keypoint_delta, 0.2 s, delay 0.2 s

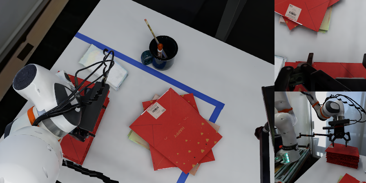R -118 1068 373, 40 91 1, -34 16 -93, 87. Camera 1251, 0 91 40, 100 0 0

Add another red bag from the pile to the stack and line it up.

R522541522485515478487493484
